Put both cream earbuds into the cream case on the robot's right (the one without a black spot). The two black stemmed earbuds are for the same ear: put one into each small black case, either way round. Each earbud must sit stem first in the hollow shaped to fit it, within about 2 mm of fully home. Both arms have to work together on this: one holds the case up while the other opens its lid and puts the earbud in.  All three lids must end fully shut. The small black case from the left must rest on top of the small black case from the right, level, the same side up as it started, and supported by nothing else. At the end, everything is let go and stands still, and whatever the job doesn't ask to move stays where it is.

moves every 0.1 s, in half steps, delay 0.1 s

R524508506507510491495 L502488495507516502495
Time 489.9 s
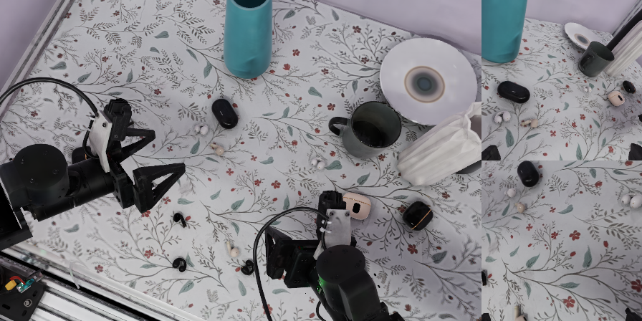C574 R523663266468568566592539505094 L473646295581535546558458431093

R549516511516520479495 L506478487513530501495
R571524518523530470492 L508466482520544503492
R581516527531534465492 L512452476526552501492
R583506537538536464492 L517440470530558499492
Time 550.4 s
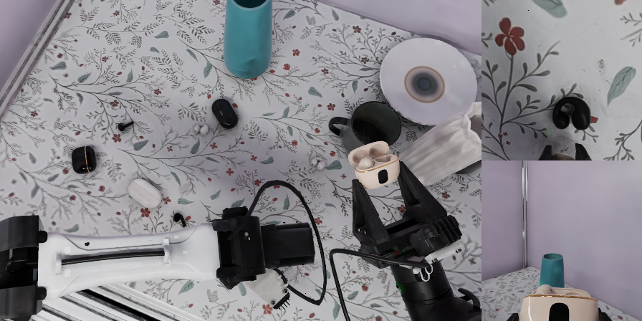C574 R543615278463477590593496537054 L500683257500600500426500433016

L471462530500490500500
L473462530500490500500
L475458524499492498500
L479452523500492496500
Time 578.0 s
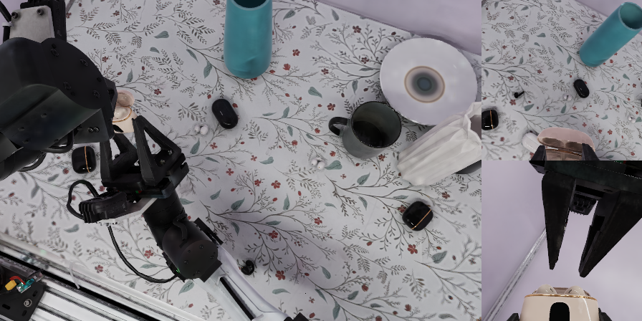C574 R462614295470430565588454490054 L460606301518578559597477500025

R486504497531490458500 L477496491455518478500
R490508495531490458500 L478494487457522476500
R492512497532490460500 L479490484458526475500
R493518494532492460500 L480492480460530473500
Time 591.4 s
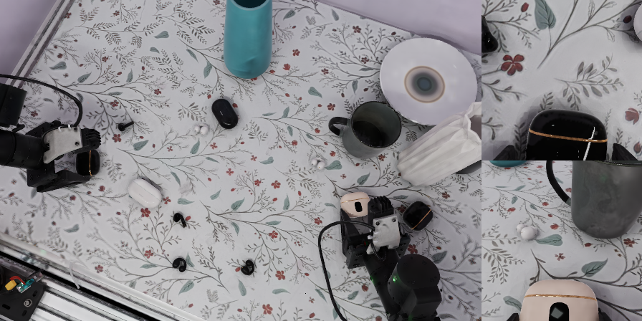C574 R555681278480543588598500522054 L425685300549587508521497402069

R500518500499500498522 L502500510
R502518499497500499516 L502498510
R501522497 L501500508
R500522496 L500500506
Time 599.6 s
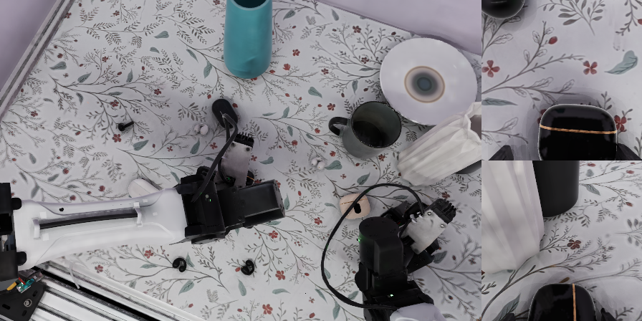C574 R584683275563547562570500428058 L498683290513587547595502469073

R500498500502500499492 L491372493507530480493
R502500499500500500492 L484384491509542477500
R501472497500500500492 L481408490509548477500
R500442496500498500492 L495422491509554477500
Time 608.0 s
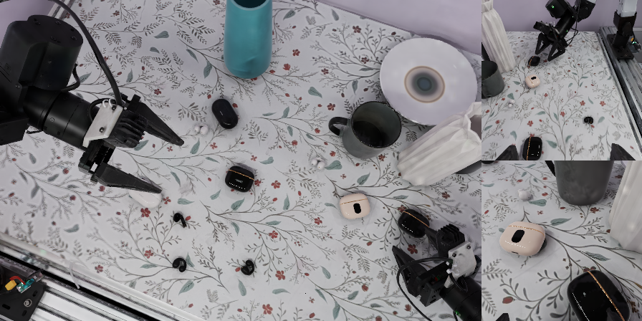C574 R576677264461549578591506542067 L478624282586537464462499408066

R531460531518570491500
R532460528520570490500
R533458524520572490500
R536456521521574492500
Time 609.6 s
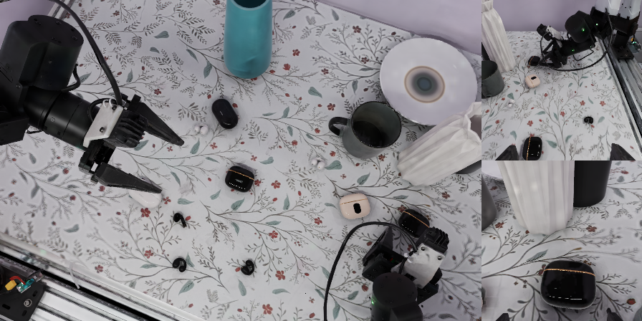C574 R576677264543546578587501451067 L479624282586537464462499408066

R515474505508514493500
R512474508508512493500
R508480505506508493500
R507486502505506496500
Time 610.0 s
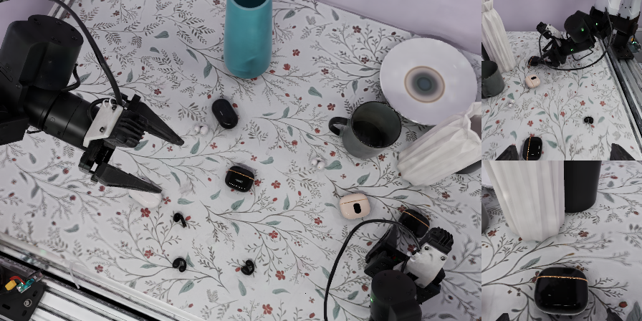C574 R577675264547544576585501447067 L479624282586537464462499408066

R504494499
hold
hold
hold
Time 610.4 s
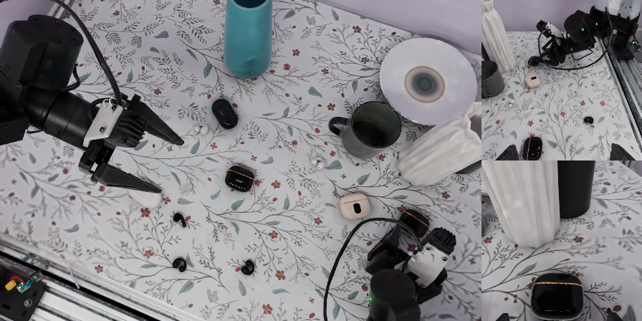C574 R578674264550542576583500445067 L479624282586537464462499408066

hold
R506514515
R514528527500502500500
R521542539500504500500
R524544547501506502500
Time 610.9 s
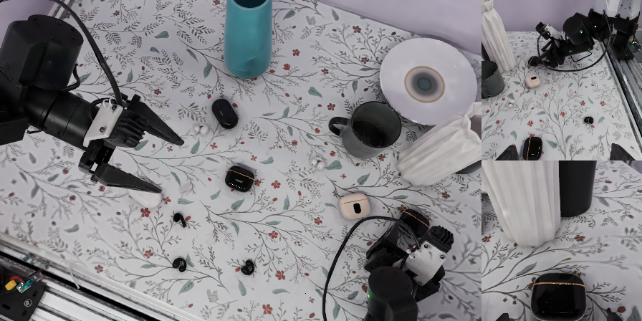C574 R578677266551542575583499444067 L479624282586537464462499408066

R517528539
R508514527
R502508516505496502500
R501510513
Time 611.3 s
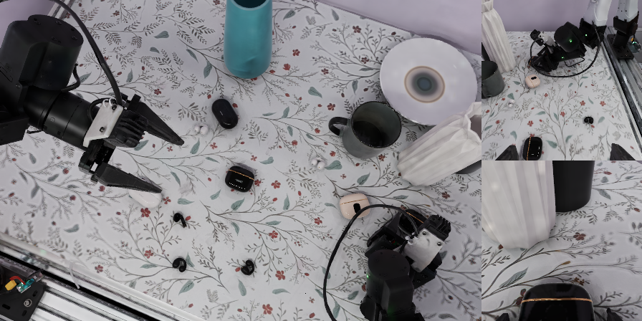C574 R581682270554542573581500441067 L479624282586537464462499408066

R501512508
R501508508
R500504506
R500504506
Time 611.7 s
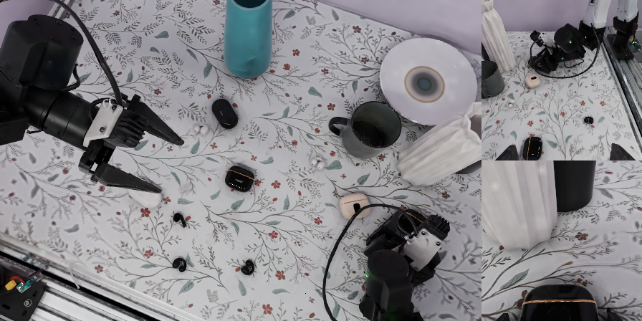C574 R581683270554542573581501441067 L479624282586537464462499408066

R502504506498496501495
R502506506498496501495
R501504504497496499492
R499504503497496499492
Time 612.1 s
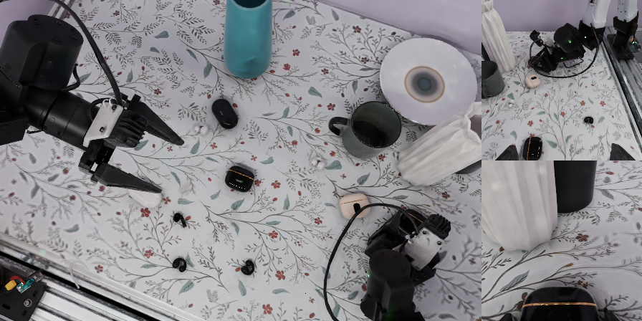C574 R582683271553542574581501441061 L479624282586537464462499408066

R499502503500498500492
R499500503500498500492
R500500500500500500492
R500500500500500500492
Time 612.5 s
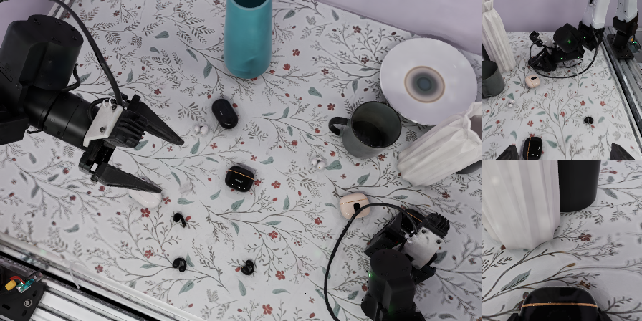C574 R581683271552542574582501442054 L479624282586537464462499408066

R500500500500500500495
R500500500500500500495
R500470500500500500506
R500440500
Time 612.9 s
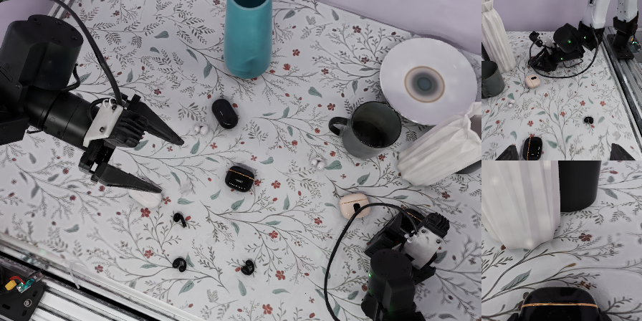C574 R581683271552542574582500443054 L479624282586537464462499408066

R499436498
R482420503503490501500
R464424501502478499500
R456438495497472499500
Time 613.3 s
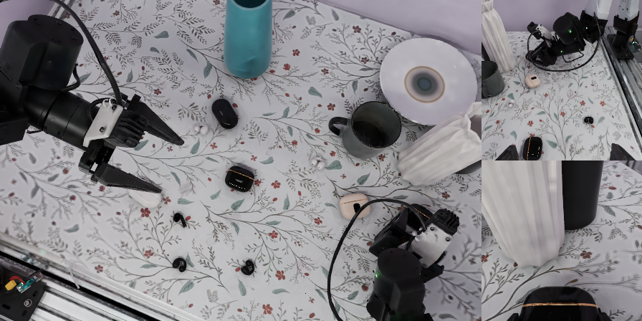C574 R580673272550541577583502445054 L479624282586537464462499408066

R439440497497462499500
R423450495497454497500
R412458495496446495500
R407462492496442495500
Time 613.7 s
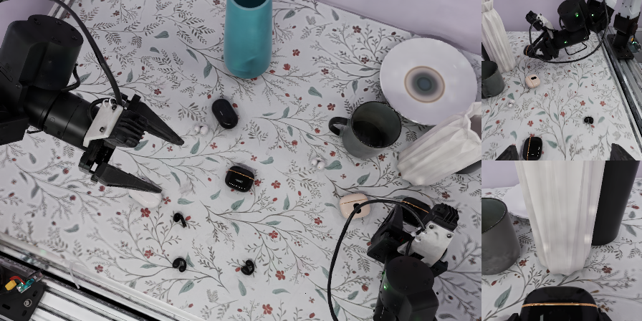C574 R573664274537539584591503459054 L479624282586537464462499408066

R407464490497442497500
R406462489497440497500
R403462487497440497500
R401458488499438496500
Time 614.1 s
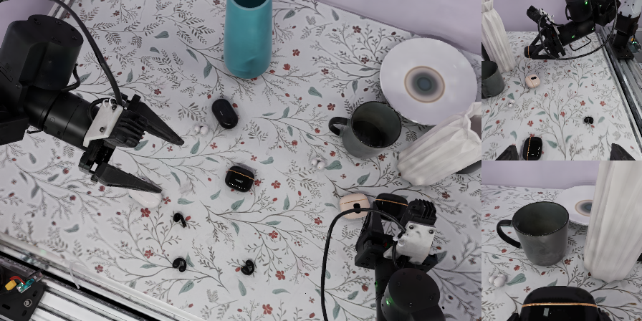C574 R559657274511539591599502487054 L479624282586537464462499408066

R398452491499438498500
R396442497502438499500
R395434499504438500500
R393434495506436500500
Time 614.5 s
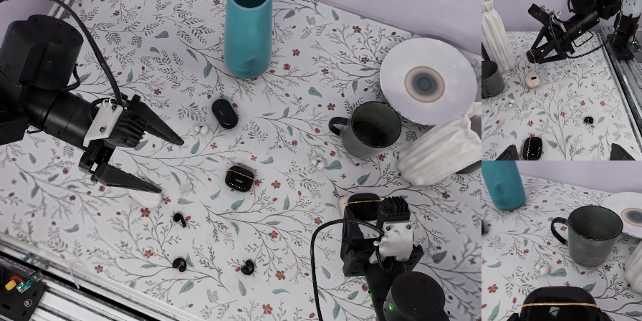C574 R549653274490541591599501510054 L479624282586537464462499408066

R395436493504436500500
R395436488504436500500
R394436487505436502500
R394440485504436500500
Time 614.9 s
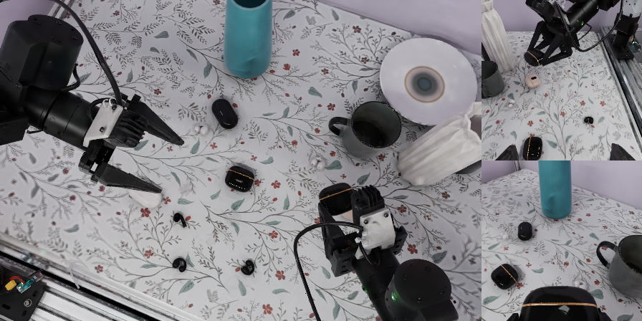C574 R536645276466539586593501537054 L479624282586537464462499408066

R393448483503436501500
R394456485500436500500
R397460481497436499500
R398462479497434499500
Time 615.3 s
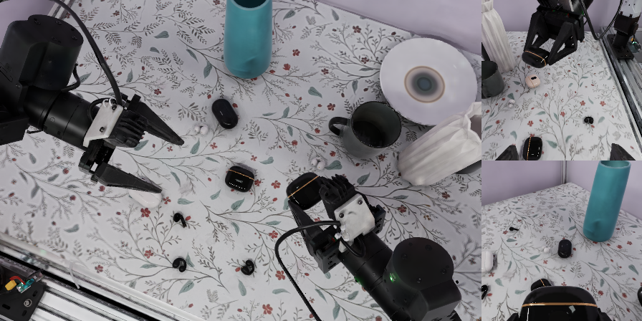C574 R521635277441536572578500563054 L479624282586537464462499408066

R399458476499434498500
R398460472499434498500
R399462470497434499500
R403462468497434499500
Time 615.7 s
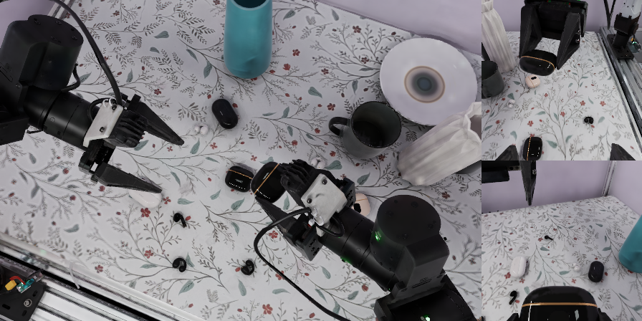C574 R509628278425535557560498580054 L479624282586537464462499408066

R430478467496450500500
R457492465494466500500 L521500492
R478506464491480499500 L537500486
R485504471494486500500 L549500482
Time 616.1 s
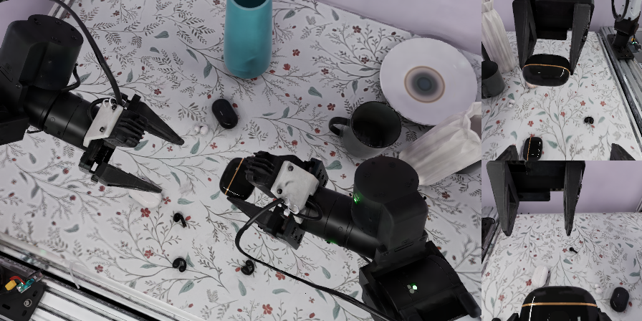C574 R500624278416535541543498590054 L479624282586537464462499408066

R487500477496490500500 L543498484
R486498480496490501500 L539496490
R487496483498492501500 L534494494
R492494490 L534494494
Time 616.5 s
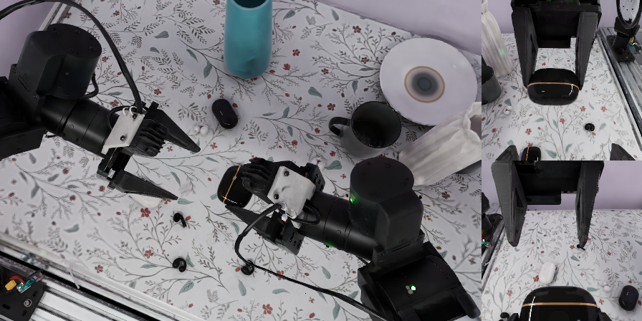C574 R499625275414536537539500592054 L484624280585538464461499408066

R497494497 L531496491
R500496500 L529496493
L527498492
L527496492
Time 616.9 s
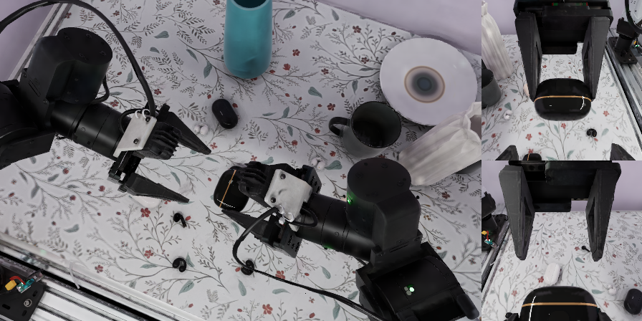C574 R498625274414536535537500593054 L488624279585538464461499408066

L524496491
L521496494
L516496496
L512496498
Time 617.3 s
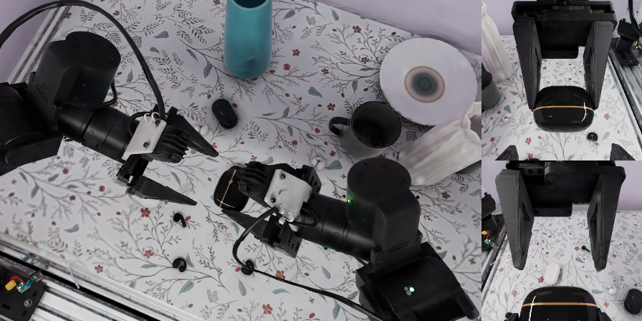C574 R498625274414536535537500593054 L490624278585538464461499408066

L509496496
L509496496
L509496495
L507496495
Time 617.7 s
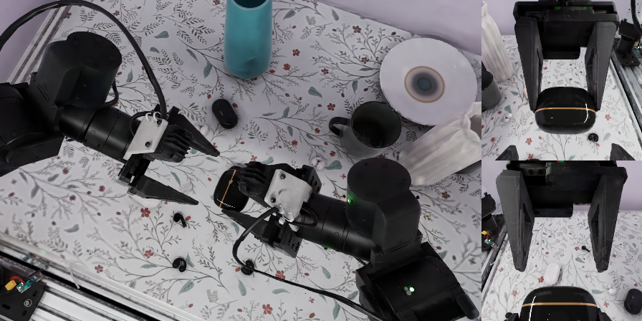C574 R498625274414536535537500593054 L491624278585538464462499408066

L506498498
hold
hold
hold
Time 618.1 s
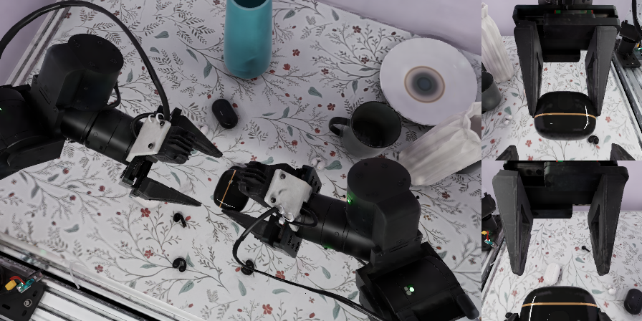C574 R498625274414536535537500593054 L491624277586538465462499407066

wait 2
L507504495
L512506493
L516506492
L517508494
L516506498
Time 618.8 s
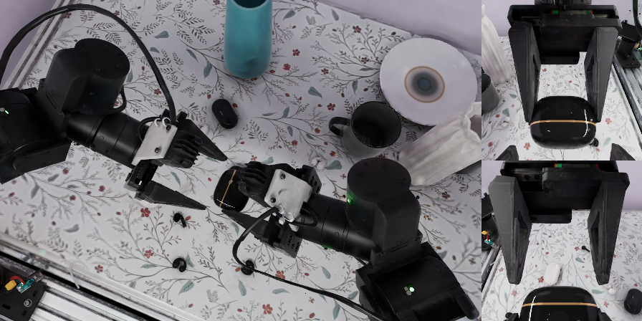C574 R498625274414536535537500593054 L493624276585538464462499408066

L516504498
L515504499
L510500498
L504498500
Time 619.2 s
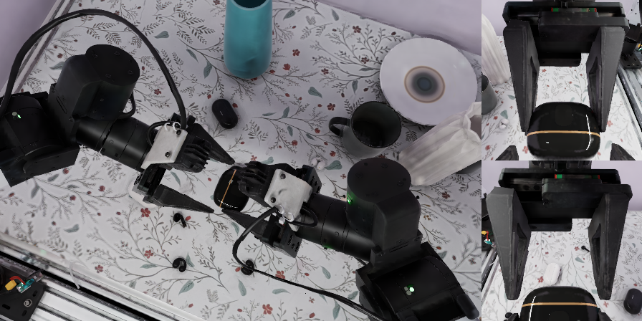C574 R498625274414536535538500593054 L496626275585538464462499408066

hold
hold
L501498502499500498495
L501498502499500498495
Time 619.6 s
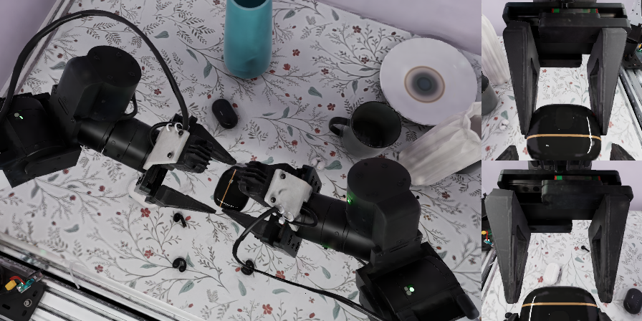C574 R498625274414536535538500593054 L496626275586538465462499407064

L500498500499500498492
L498500501500500500492
L498502501500502500492
L497502499500502500492
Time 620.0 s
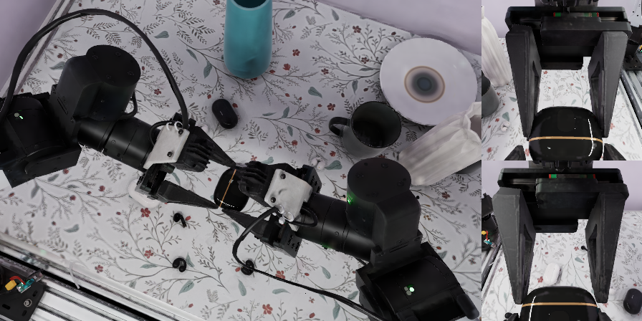C574 R498625275414536536538500593054 L496625276586537465462500407054

L497502499500502500492
L497502499500502500492
L497502499500502500495
L497502499498502501495
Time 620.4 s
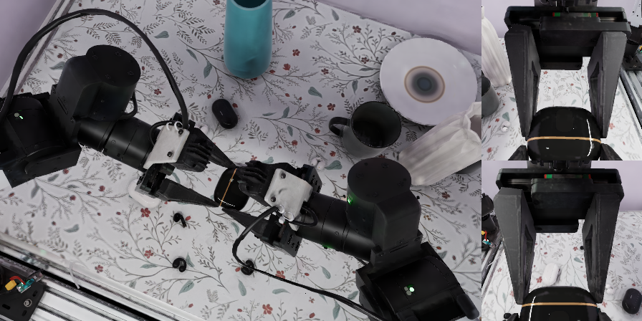C574 R498625275414536536538499592054 L496625276586537465462500407051

L499502496498502501506
L499502496
L499502496
L499502496
L499502496
L499502496
L499502496
L499502496
L499502496
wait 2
L499502496
hold
R499500498505500513500 L497502499496500489500
R499502498509500524500 L498502501490500478500
R501502497515498535500 L498502501486500469500
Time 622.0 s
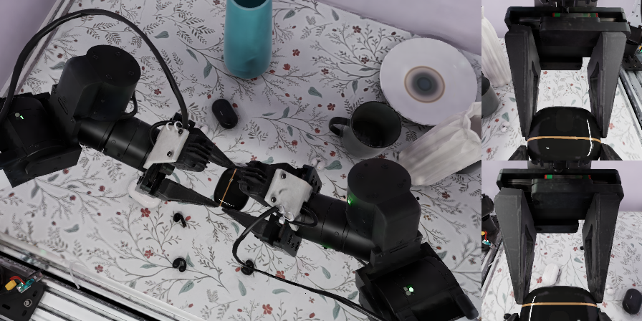C574 R498626274413535536538500592054 L496626275586536464462499408052

R500490500520498542500 L499490503485500461500
R501472502526496546500 L498474507487498456500
R500466504529496549500 L499466509488498451500
R500470504529496549500 L499470509488498451500
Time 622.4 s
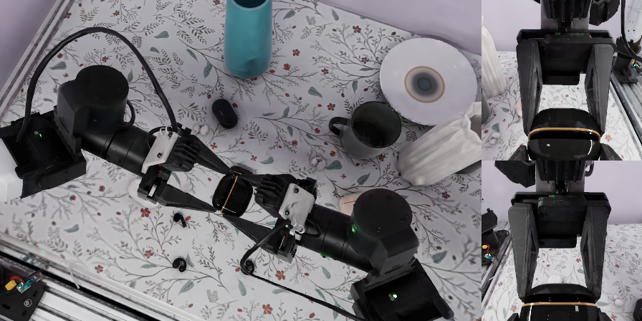C574 R498629273409519538539502592054 L495629275590521461461497408052

R500478504527496550500 L499478509487498454500
R498480501525496550500 L500480504485498454500
R499472498528496551500 L496474501485496454500
R498466494524496540500 L496468500490496463500
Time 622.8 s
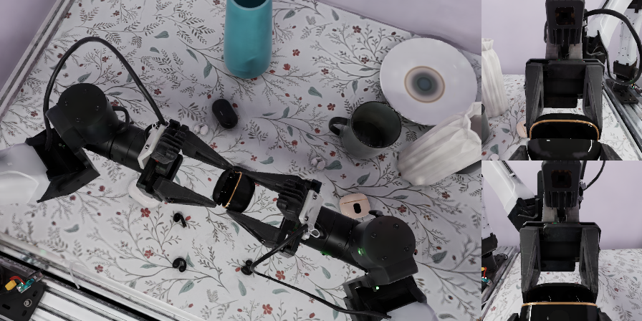C574 R499630275408494539539502592054 L496630277592499460460496408052

R496464491519498527500 L495464493494496472500
R496464489513498517500 L496464491497496482514
R496476489507498512500 L496476491498496488514
R496488495501500508500 L499488496495494493511
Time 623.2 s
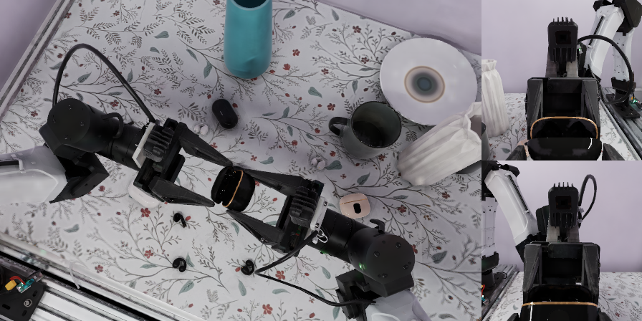C574 R499626274408482535536497593054 L495627276590490457457500410064

R499498503498502505500 L500490504493490494500
R501506508495504504500 L502492510494488496500
R502510510494506502500 L503492514497488497500
R502512512494506500500 L505494513497490497500
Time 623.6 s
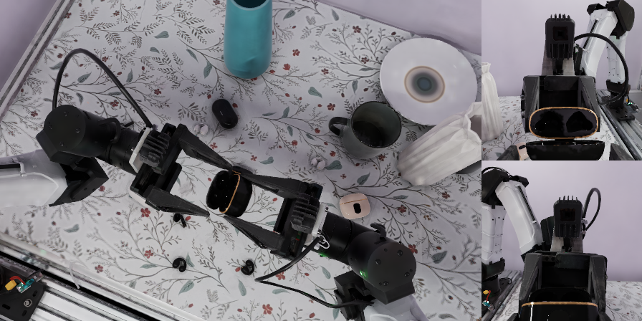C574 R498624273408479534535497594054 L495627275590488458458500409065

R502514510496504500500 L504494509499492498500
R502516510496504500500 L502496506
R500514506
R501508504
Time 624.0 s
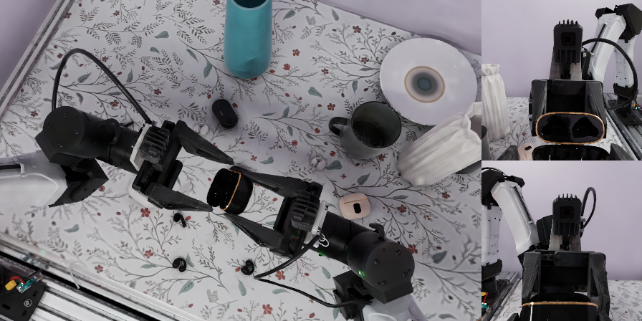C574 R499625274409479536537499593054 L495626276592487462462499408065

hold
hold
hold
L471496509501498513495
L443490519500496523495
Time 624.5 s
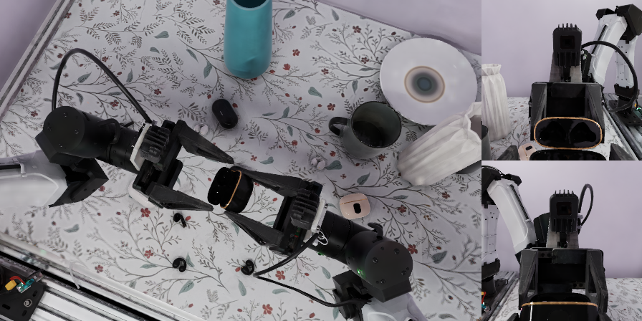C574 R499625274409479537538499593054 L495626276592487462462498408064

L426484524502494529492
R510496505504514499500 L431492526496486534492
R519490510506530500500 L447524518484482542492
R527484515510544498500 L469560508470478550492
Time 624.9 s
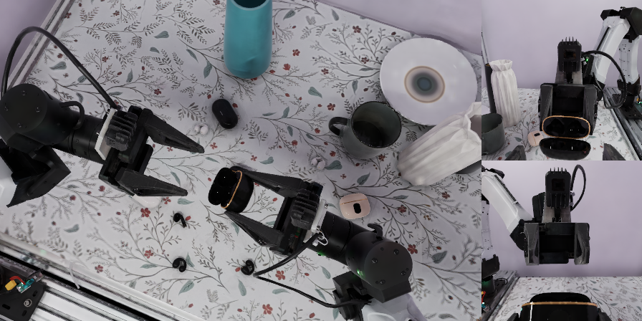C574 R499627275410480539540501592054 L486620279595496468468497405054

R532464518517552500500 L480576510464472552492
R538448520523556500500 L485574512463468548492
R541446523526558501500 L489568511464466546492
R543454524523560500500 L489560504463466544492
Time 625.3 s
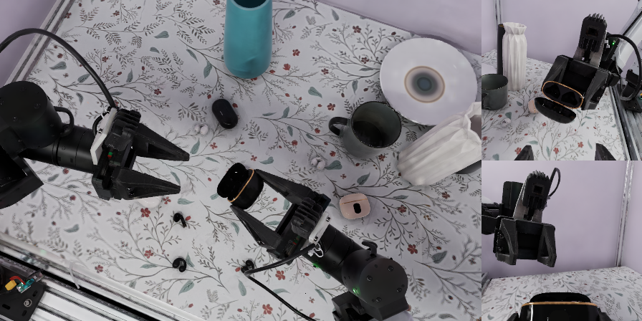C574 R503627277422480560561497579054 L482627280597515482485477404041

R545458523521560499500 L491556504462464542492
R546454521523560500500 L489552504462462540492
R548448520523562500500 L489546506464462539492
R550444519525562499500 L488542509464460539493
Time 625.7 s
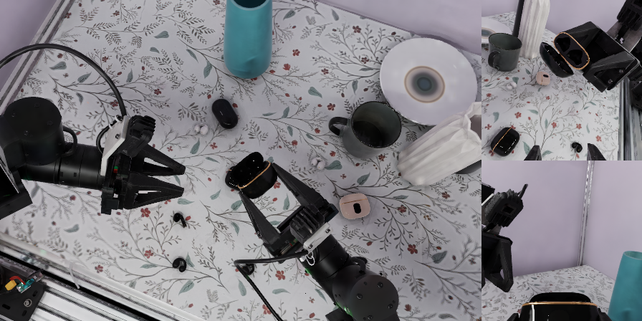C574 R507627280437479575578493563054 L481634279595530492504463407031

R553442516526562501500 L489534511465460537500
R554438514526560501500 L492522512466460534500
R554438514527560503500 L493516511467460532500
R541446508522546502500 L493514509469460531500
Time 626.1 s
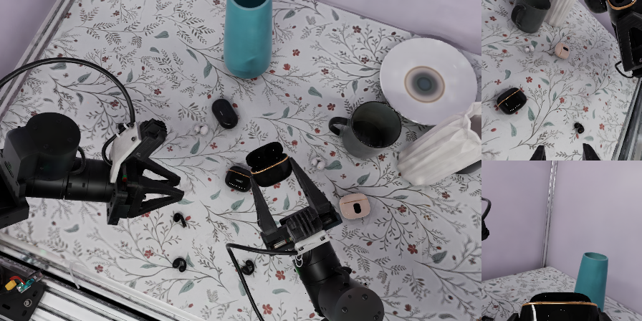C574 R512625282459475588591488539054 L479642278587549502528452417026

R530452506520530503500 L493516509467460532500
R519458504516516503500 L493522509468460534500
R510464505513508501500 L495528508466460534500
R503466503513504501500 L492534507464460535500
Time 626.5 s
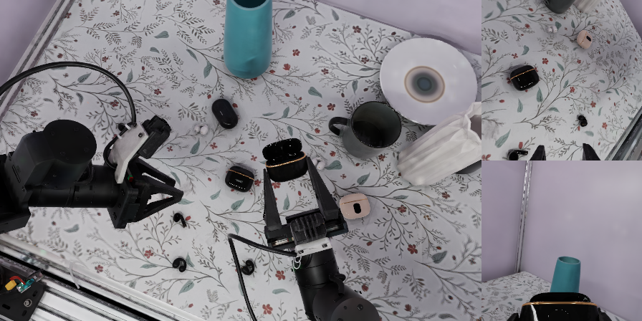C574 R516623283473471592596486524054 L477645278577563508550448431026

R501466502511502502500 L491534505464460535500
R499470503511500502500 L491530505466458534500
R499482503507500502500 L493528503466458534500
R498494501 L492530501466460534500
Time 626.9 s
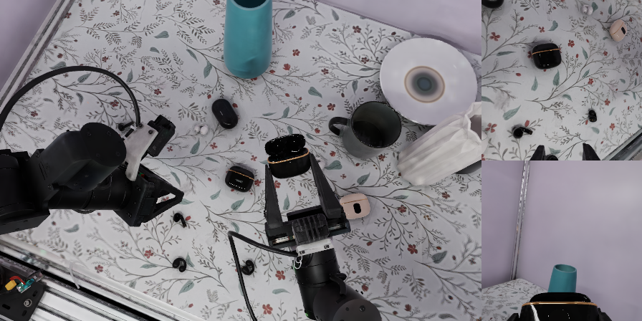C574 R516618283474466591597486522054 L476651278561579510572450451026

L489530500467460536500
L487532499465458537500
L488532496465458537500
L487532494465458537500
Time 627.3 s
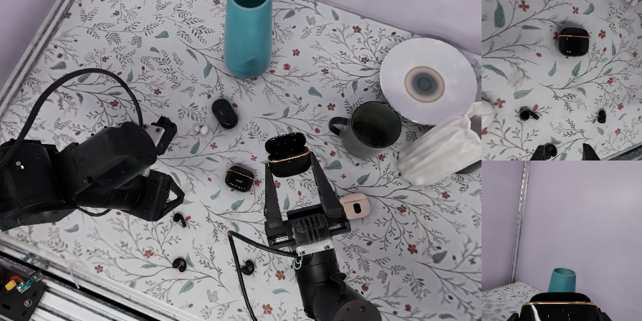C574 R516618283475466590597486522054 L475656278547588507585457470026

L485532495465460537500
L485532493465460537500
L484532491465460539500
L484532491465460539500
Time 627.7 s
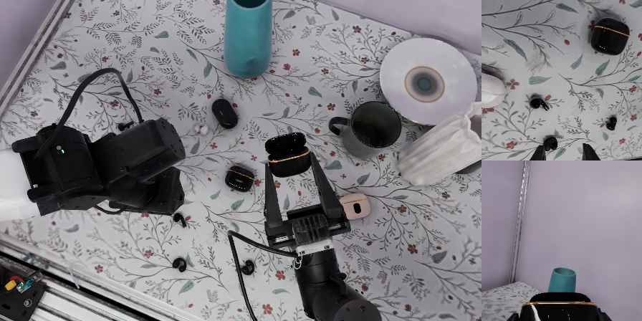C574 R516618283475466590597486522054 L474661278530595501595470491026

L481532490465458539500
L481538488465460537500
L482542486468462534500
L482540486470468528500
